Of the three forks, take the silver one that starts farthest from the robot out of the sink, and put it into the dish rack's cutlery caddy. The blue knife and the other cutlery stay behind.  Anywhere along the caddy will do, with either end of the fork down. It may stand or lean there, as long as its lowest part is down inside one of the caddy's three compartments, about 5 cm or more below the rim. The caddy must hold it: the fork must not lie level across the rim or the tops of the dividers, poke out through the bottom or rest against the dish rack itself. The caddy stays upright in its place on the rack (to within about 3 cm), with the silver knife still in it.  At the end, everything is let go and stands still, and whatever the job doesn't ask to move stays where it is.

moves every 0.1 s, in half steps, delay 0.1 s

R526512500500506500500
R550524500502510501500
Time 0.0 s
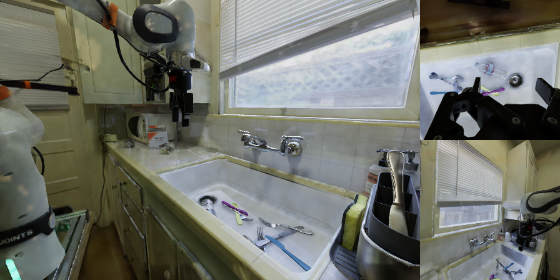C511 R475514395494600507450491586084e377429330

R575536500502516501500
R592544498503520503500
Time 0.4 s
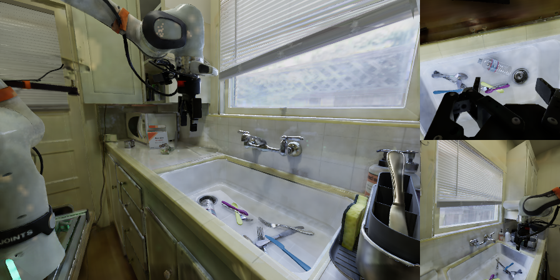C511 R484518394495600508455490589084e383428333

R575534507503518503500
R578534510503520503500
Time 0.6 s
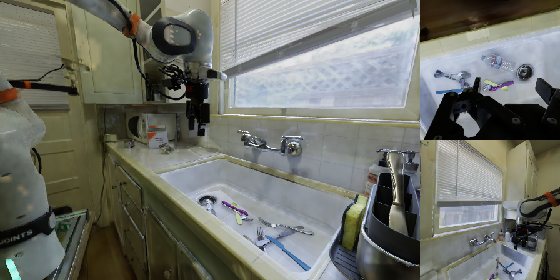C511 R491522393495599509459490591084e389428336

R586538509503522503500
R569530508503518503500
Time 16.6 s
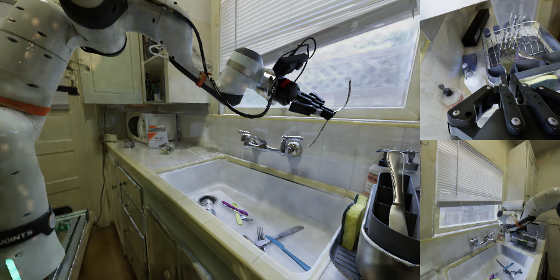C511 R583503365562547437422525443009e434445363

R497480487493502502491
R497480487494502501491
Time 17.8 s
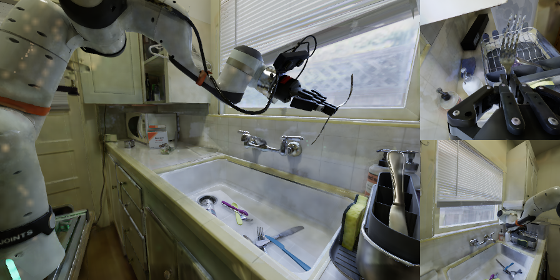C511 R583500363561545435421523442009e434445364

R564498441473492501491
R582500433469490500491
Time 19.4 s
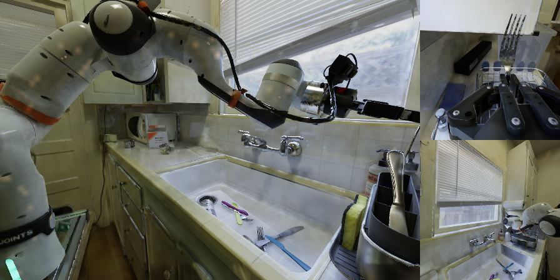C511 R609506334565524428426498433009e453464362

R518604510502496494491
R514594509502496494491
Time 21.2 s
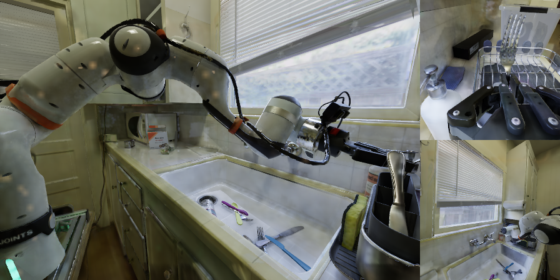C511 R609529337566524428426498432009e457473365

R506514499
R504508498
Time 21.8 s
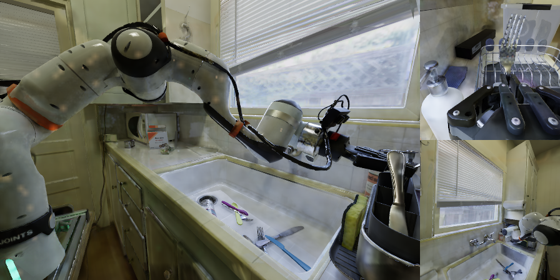C511 R610531337567523429427500431009e458474366

hold
hold
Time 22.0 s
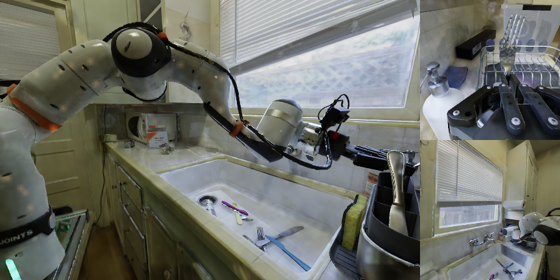C511 R610531337567523429427500431009e458474366

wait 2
R498500499500500503517
R498500499500500503517
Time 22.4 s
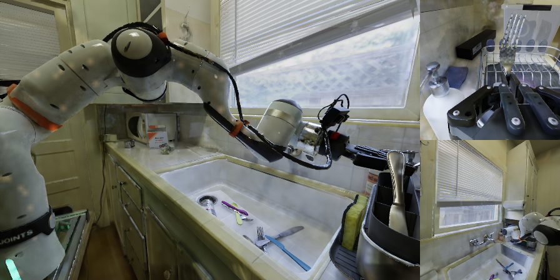C511 R610531337567523429427500431009e458474366

R498500499500500503517
R498500499500500503508
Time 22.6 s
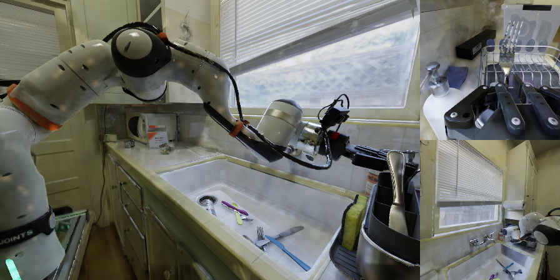C511 R610531337567523429427500431026e458474366

hold
hold
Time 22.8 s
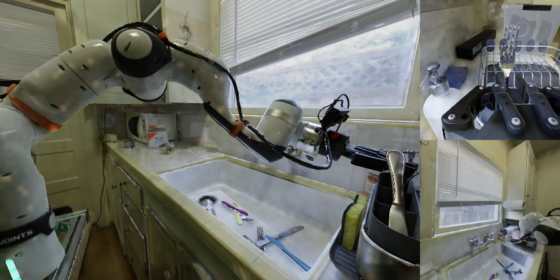C511 R610531337567523429427500431026e458474366

hold
hold
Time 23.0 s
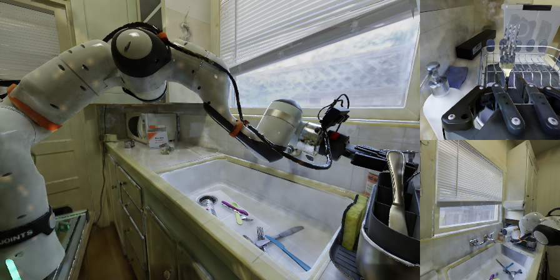C511 R610531337567523429427500431026e458474366

hold
hold
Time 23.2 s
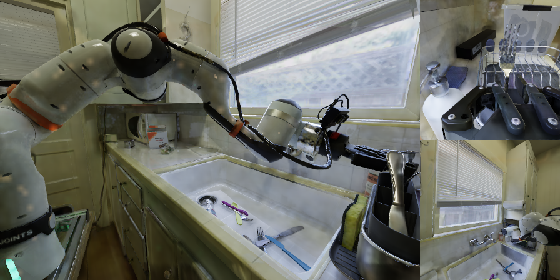C511 R610531337567523429428500431026e458474366

hold
R484486513
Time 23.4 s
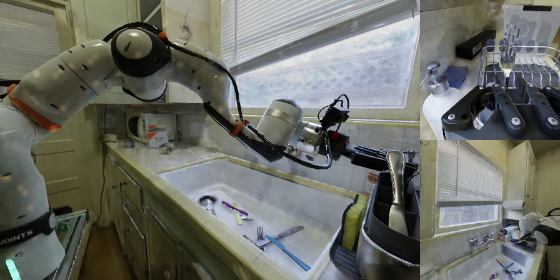C511 R610531337567523429428499431026e458474366

R469474529
R444450555
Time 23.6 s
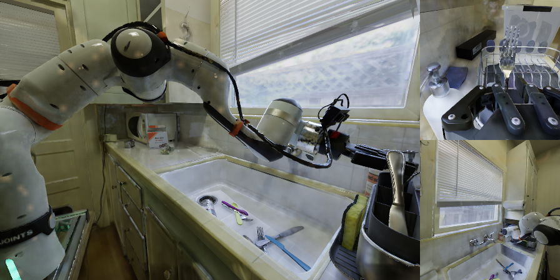C511 R610529338567522430428500431026e457473366

R419434576
R400426583500504500529
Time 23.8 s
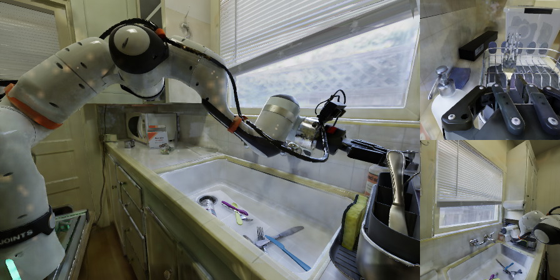C511 R608525343568523431429501430026e455469367

R391424581499504502529
R401440563500504503540
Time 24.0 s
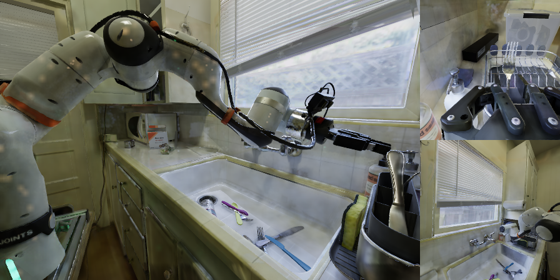C511 R603518350568522430428501430038e450464369

R413452545499504504540
R436474517499504504537
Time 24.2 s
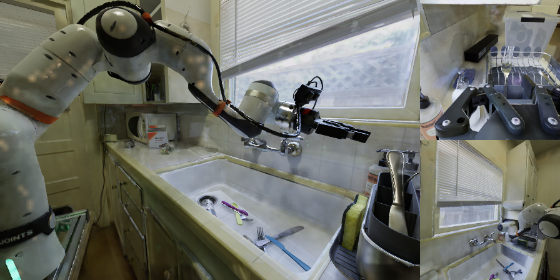C511 R599515355568523431429501430051e446460370

R456492500499504502529
R471502491499504502520
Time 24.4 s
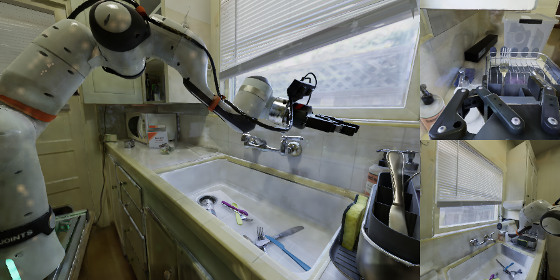C511 R595512357568524431429501430073e443457370

R478506492497504500511
R481502495
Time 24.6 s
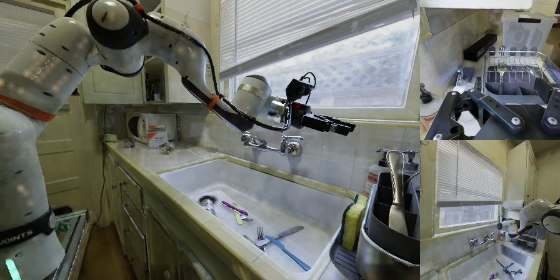C511 R594513356568524430428500430084e443456370

R484500497
R486496499
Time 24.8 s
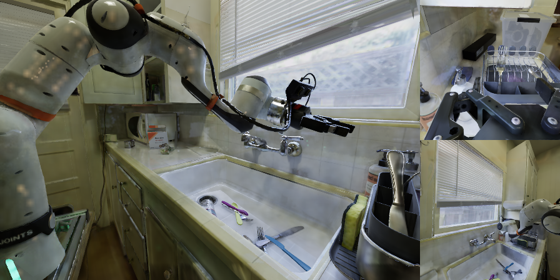C511 R593513356567524430428499431084e442456370

R492494501
R494496501
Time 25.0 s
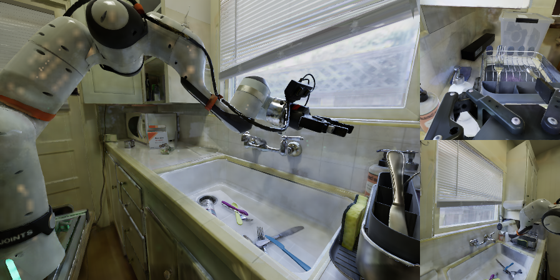C511 R592513356567523429427499431084e442455370

hold
hold
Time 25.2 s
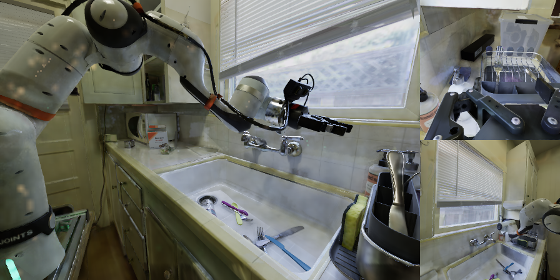C511 R592512356567523429427499431084e442455370

hold
hold
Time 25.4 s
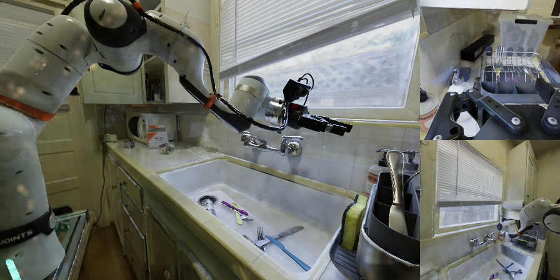C511 R592512356567523429427499431084e442455370

hold
hold
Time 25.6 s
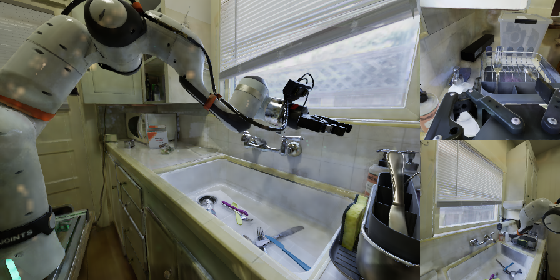C511 R592512356567523429427500431084e442455370

hold
hold
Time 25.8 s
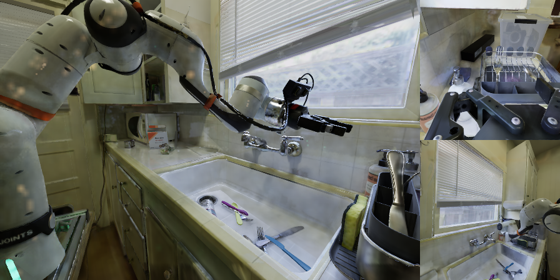C511 R592512356567523429427500431084e442455370

hold
hold
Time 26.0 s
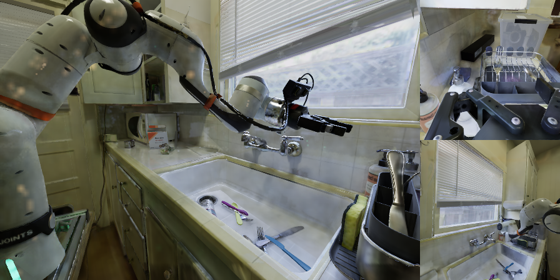C511 R592512356567523429427500431084e442455370

hold
hold
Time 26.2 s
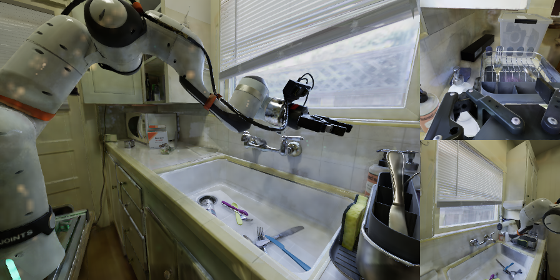C511 R592512356567523429427500431084e442455370

hold
hold
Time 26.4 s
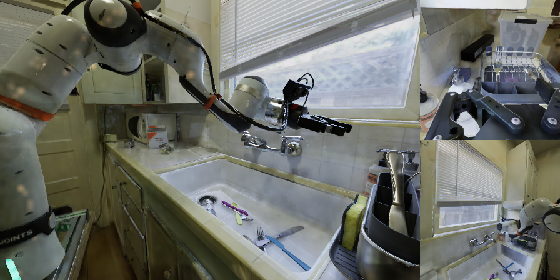C511 R592512356567523429427500431084e442455370

hold
hold
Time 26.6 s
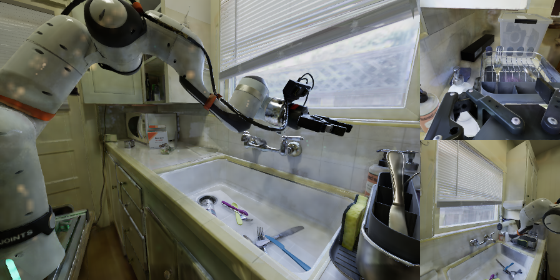C511 R592512356567523429427500431084e442455370

hold
hold
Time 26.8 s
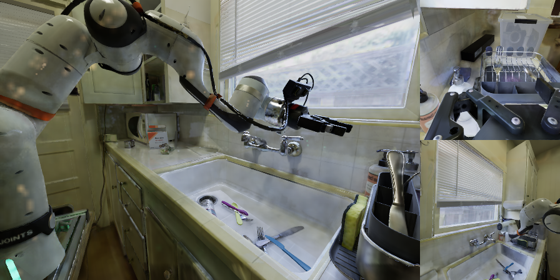C511 R592512356567523429427500431084e442455370

done
